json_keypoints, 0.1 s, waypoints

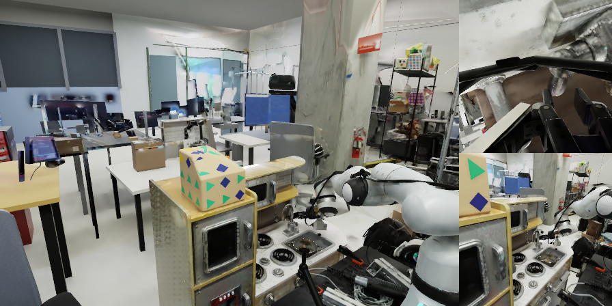R 800 -278 71, 81 33 -49, -15 91 38, 30. Camera -202 808 853, 81 -52 -26, -54 -84 0
{"arm": {"points": [703.4, -317.3, 129.5, 803.8, -300.6, 61.2, 796.5, -254.6, 80.1]}}

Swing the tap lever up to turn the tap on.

{"arm": {"points": [707.9, -319.0, 121.2, 807.5, -303.8, 51.2, 800.6, -257.4, 69.6]}}
